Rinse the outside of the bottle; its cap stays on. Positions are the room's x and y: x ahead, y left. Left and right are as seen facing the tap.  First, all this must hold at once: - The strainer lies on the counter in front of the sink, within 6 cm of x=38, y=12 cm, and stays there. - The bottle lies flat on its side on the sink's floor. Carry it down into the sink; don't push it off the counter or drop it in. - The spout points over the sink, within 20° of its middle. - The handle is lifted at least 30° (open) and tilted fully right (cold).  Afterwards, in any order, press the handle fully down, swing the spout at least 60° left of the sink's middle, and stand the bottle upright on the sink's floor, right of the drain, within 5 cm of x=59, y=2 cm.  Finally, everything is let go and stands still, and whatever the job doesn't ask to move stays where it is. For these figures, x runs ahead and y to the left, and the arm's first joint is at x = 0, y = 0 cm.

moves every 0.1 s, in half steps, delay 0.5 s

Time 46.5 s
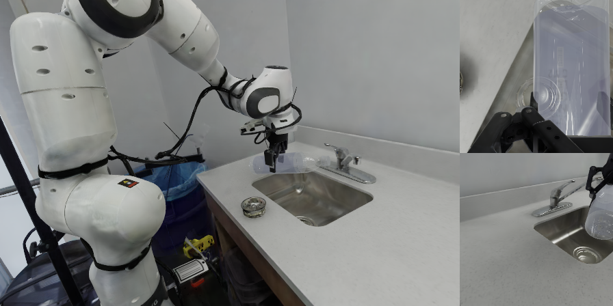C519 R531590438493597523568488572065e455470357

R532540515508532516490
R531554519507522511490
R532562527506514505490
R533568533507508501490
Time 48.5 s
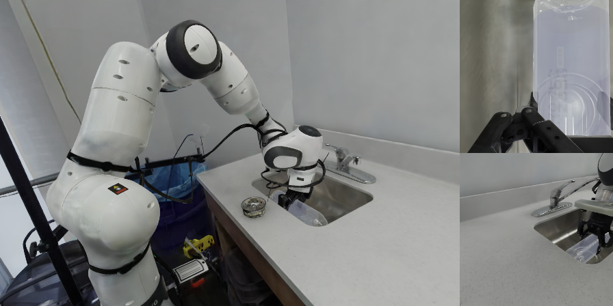C519 R538636435484595527591503542065e474491381

R518504522508500496490
R518504522508500496490
R517504521508500496490
R515502519508500496490
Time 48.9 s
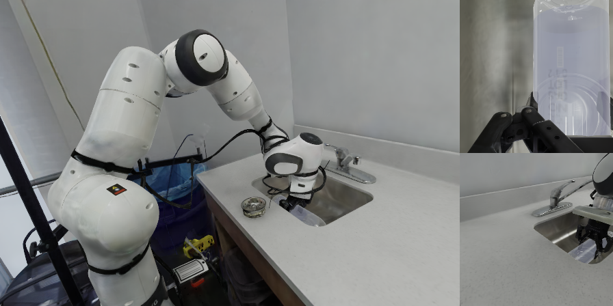C519 R539641435484595527591503542065e477495383

R515498519508500496490
R515498519508500496490
R514498518508500496490
R514498518508500496490
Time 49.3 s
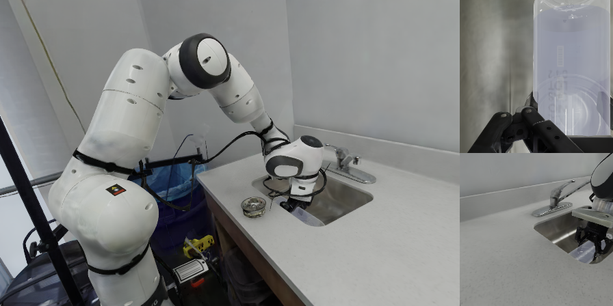C519 R539643436484595527591503542065e477496384

R513498515507500498490
R510500510
R505500506
hold
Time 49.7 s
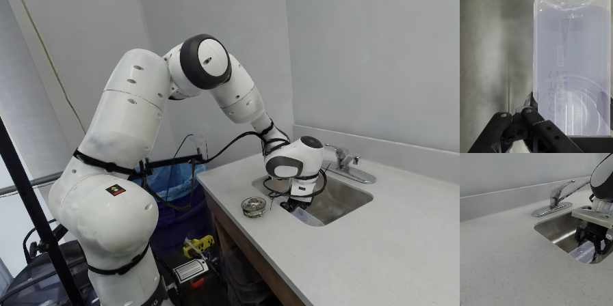C519 R540642437485594529591502542065e478496384

hold
hold
hold
hold
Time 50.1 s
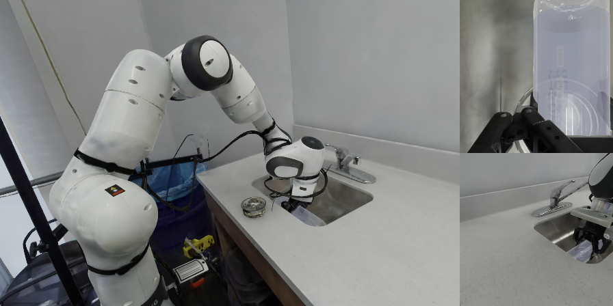C519 R541642438486594531591500542065e478497384

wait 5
R497498498500500500523
R497498498500500500523
R497498498500500500523
R497498498499500502515
R496480492496498499506
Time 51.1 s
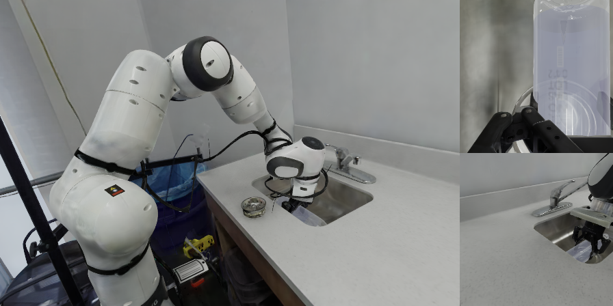C519 R541643438486594531591500542065e479497384

R497462488494496498500
R499420482488490496500
R496386472482486494500
R493358464478484493500
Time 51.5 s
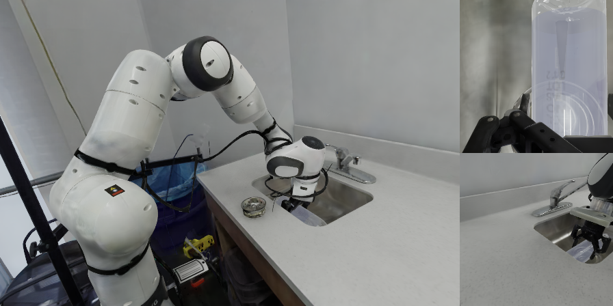C519 R542642439486594532591499542088e478496384

R488342460476482492500
R484342452476474492500
R485346445477468490500
R487366439480462487500
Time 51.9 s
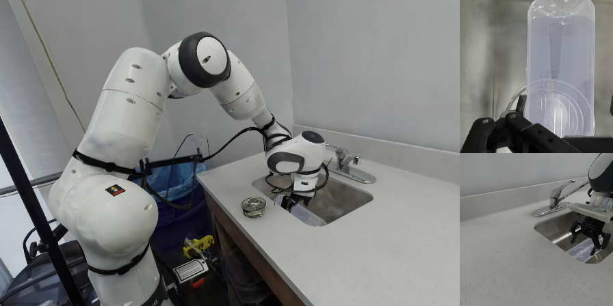C519 R545632439489595528588497547087e474491381

R491384437484458485500
R489400439485454486500
R491412440488450486500
R493416441488448486500
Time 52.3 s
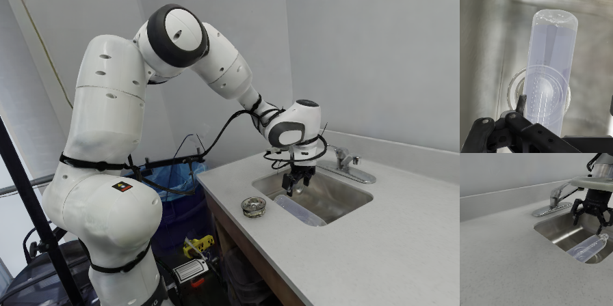C519 R546611437491598519581496558087e467482374

R494418442488446486500
R494416442489446484500
R496416444489444484500
R496414444489444484500
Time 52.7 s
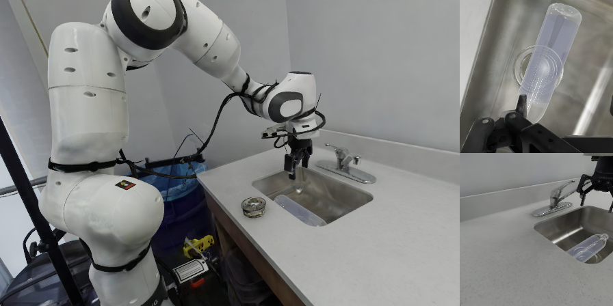C519 R547591430497599513564492577087e460474363

R497416442489446484500
R503422444489446484500
R510428445489446484500
R520440448489446484500
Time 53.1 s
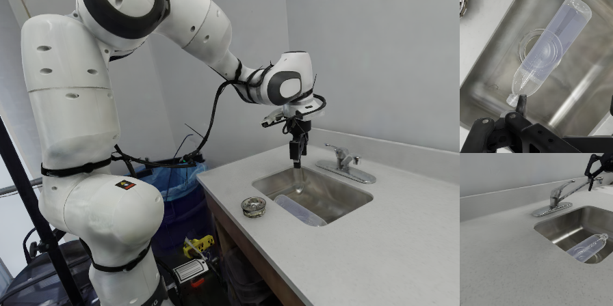C519 R548580425502599510543490590087e456470355

R531452451491446483500
R546468454491446483500
R556480457493446482500
R573490465495446481500
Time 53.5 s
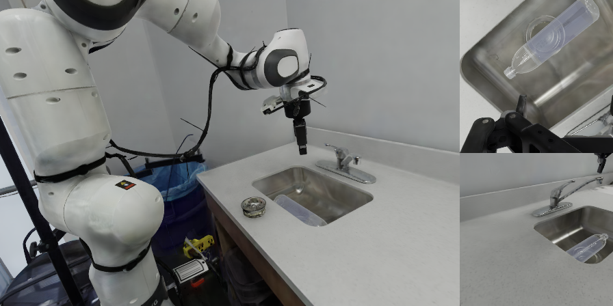C519 R549567420509599510517489598087e452467347

R585498472496446479500
R592502480498446480500
R597506486498446480500
R603510489498448480500
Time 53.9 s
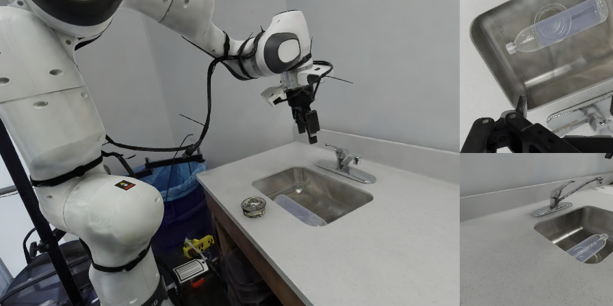C519 R554559416513598511489490599087e450466342

R606512491496448479500
R606524491496448479500
R605536493496448479500
R586564496495462484500
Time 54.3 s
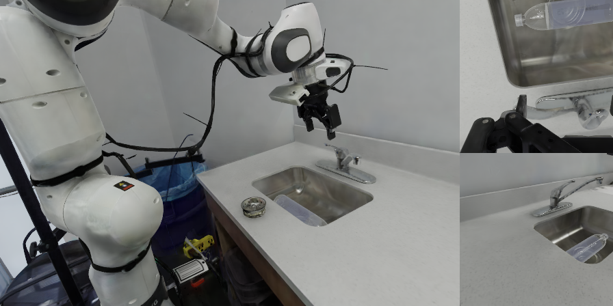C519 R563558412519597517461491592087e451466342

R568586500493474487500
R548580504492486491500
R534586509492492494500
R525590510494496495500
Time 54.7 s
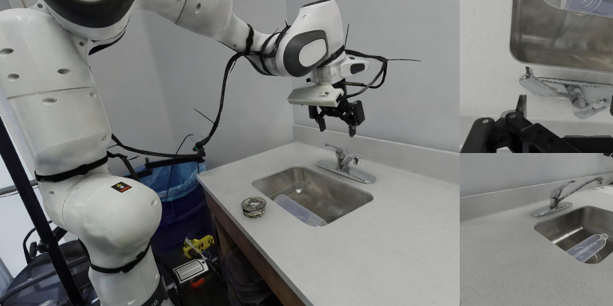C519 R575559410522594525438494578087e456468347

R522570504496498495500
R497564510499504494500
R472556516501508493500
R445540531501514493500
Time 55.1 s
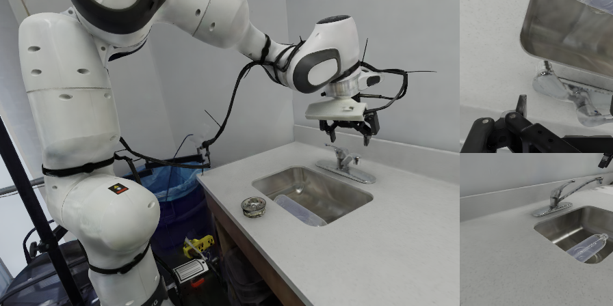C519 R581571410523594525430497571087e461471354

R425526541502518494500
R434510533501516496500
R427500539501514496500
R424496545500516497500
